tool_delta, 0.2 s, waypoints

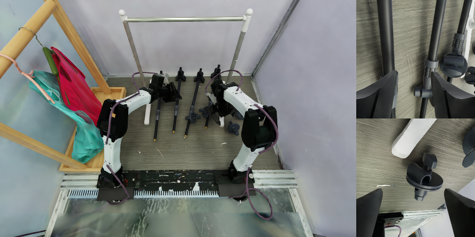R 264 751 420, 24 97 8, 85 -25 46, 86. L -15 753 572, 61 62 49, 75 -65 -12, 47. Camera 849, -1 87 49, 100 1 0

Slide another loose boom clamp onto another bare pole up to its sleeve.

R477510505496484514501 L504477503497500503501
